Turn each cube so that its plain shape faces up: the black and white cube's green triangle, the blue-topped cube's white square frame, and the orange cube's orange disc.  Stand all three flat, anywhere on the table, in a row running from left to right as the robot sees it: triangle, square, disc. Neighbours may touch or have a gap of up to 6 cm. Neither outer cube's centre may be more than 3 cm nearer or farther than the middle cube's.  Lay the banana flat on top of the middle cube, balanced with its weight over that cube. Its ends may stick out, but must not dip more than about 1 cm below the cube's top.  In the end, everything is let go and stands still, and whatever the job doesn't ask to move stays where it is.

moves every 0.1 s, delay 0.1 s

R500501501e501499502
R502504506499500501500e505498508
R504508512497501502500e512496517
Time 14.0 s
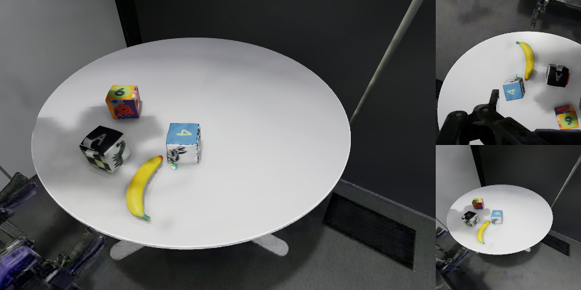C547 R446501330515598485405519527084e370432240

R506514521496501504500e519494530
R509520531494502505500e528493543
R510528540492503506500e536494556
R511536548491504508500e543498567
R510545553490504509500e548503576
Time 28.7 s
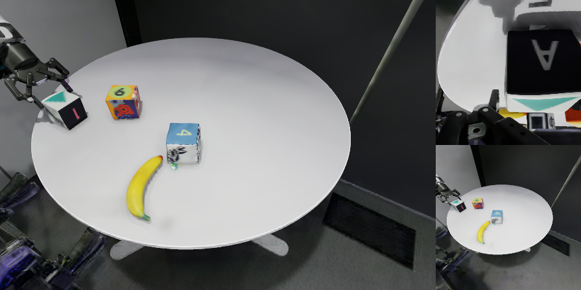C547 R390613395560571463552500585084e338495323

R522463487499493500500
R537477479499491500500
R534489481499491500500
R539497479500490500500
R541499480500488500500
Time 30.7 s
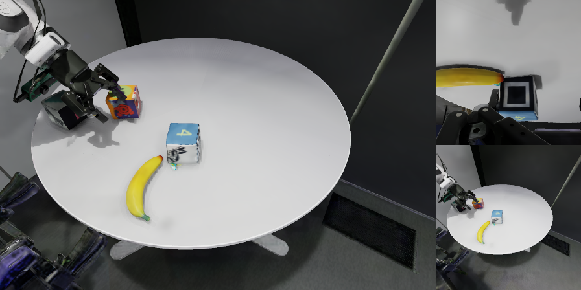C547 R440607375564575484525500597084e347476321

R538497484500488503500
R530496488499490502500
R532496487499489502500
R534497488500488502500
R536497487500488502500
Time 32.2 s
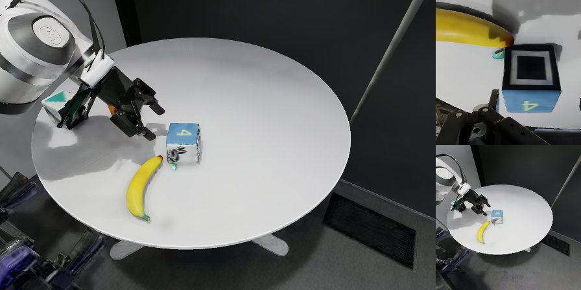C547 R468608364561579496508499600084e365477327

R511498497498492499500
R511498497498492500500
R509497498499493500500
R507497499499494500500
R504497500499494499500
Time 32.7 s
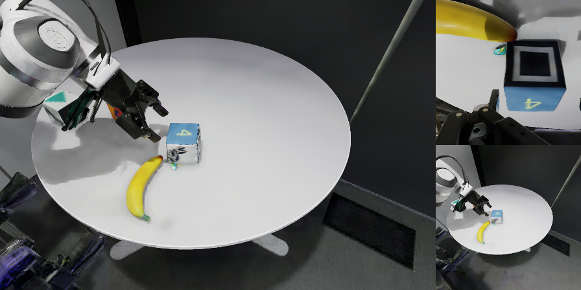C547 R471609363561579497506499600084e367477327

R502497501499494499500
R501497501499494499500
R501497501499494499500
R502497499499496499500
R502497499499497499500
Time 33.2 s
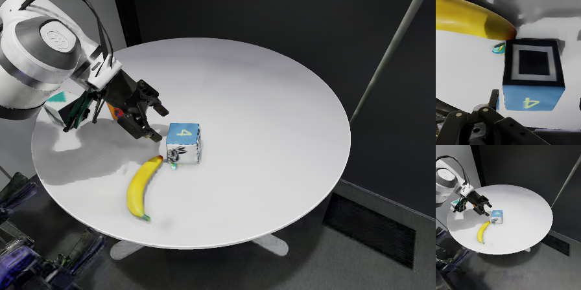C547 R471609363561579499503499600084e367477328

R501498499
R499498500
hold
hold
hold
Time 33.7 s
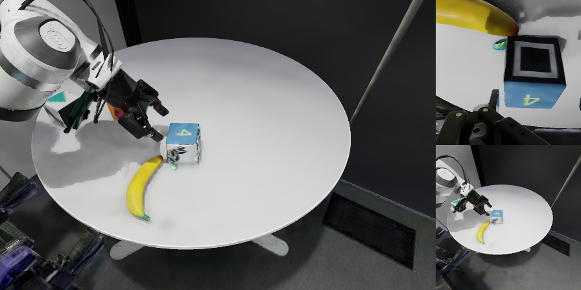C547 R471608363562579500500500600084e367477328

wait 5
R504504501
R508507502
R511510502
R512512503
R512514505
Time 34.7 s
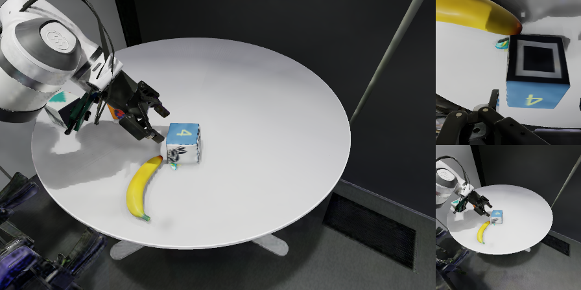C547 R473608362562578499500501600084e367478328

R511516506
R512519507
R513522507
R514523507
R514523507
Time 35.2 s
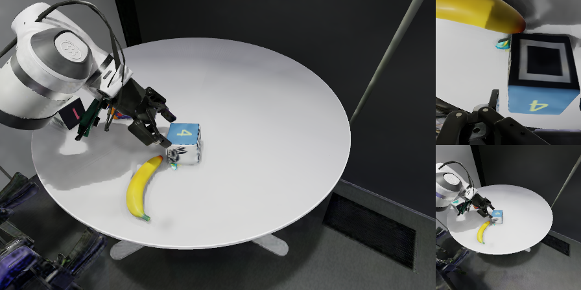C547 R477612361562578499500501600084e370482330

R513521507
R511518507
R509516507
R507515507
R506515507
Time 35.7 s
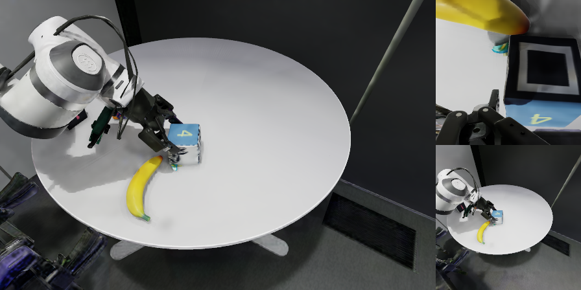C547 R481617361563578499500502600084e374487332

R505514507
R505512506
R504511506502502502500
R503510506502502502460
R502509506502502502460
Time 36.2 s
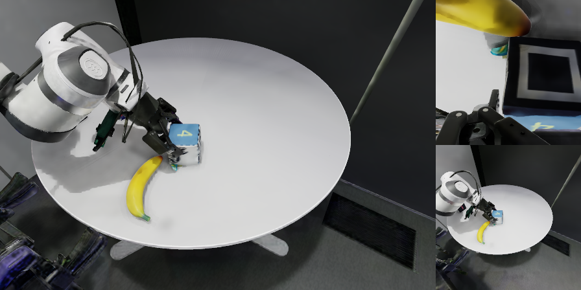C547 R482620361563578499500502600083e375490333

R501507505502501501460
R500507505502501501460
R500507504502501501460
R500507504502501501460
R500506503501501501460
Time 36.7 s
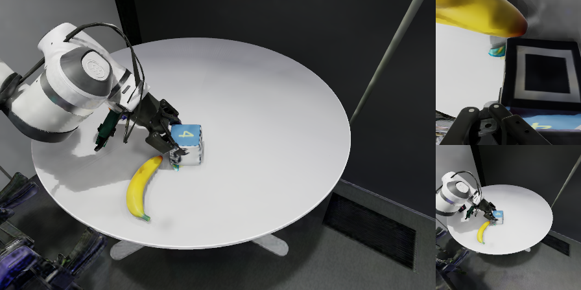C547 R483620362562578499500501600069e376490333

R500505503
R499505502
R498505501
R497505500
R497505500
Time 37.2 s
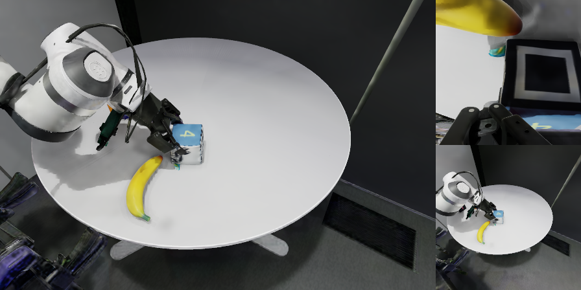C547 R483620363562578499501500600069e378489333

R497505500
R497505500
R497505500
R497505500
R497505500
R497496500
R496488500
R491474502499501505490
R486461503500502508490
R476460503500504515490
R467463501499506521490
R459470500500507527490
R455473500501507529490
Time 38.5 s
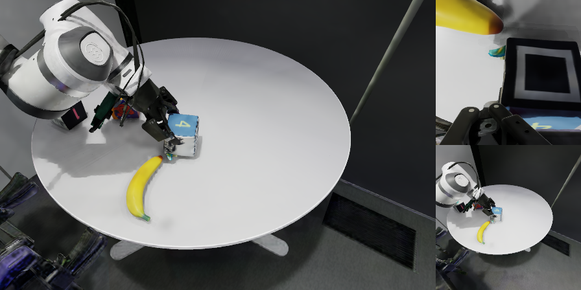C547 R478615367552585498506499600069e385477328

R455475501502507529490
R456478501502507529490
R455483501502507528490
R455487501502507527490
R455491501503507527490
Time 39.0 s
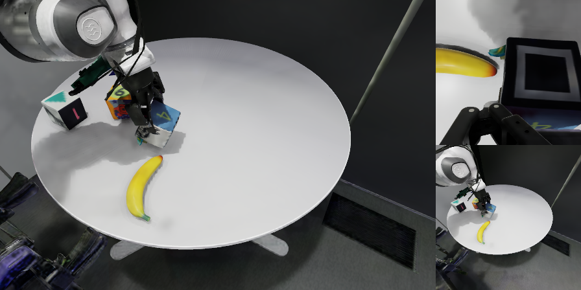C547 R463610371518598499518498598069e405460312

R455493500503507527490
R456495500504506527490
R456496500504506526490
R456497500505506526490
R456498501506506526490
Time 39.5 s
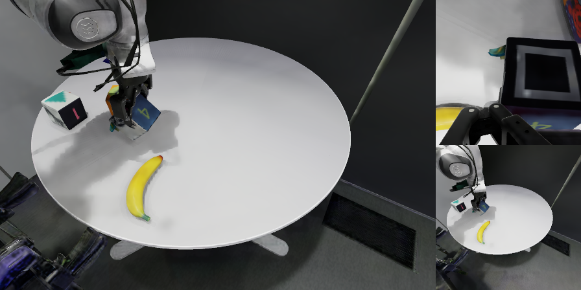C547 R449608375485599508530497595069e417458303

R456501502506506526490
R456504502507506526490
R456506503507507526490
R455508503508507526490
R455508504509506526490
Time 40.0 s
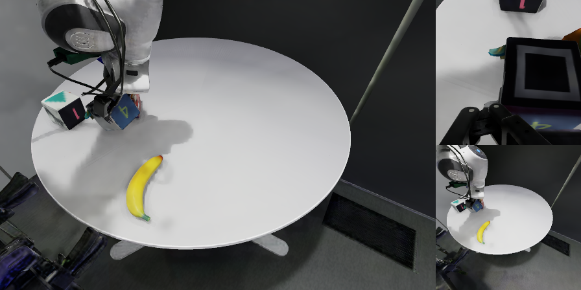C547 R434606378457587522541498591069e427461296

R455509504510506526490
R459516503509505523490
R465522502508504520490
R471523500506503515490
R477524499503501511490
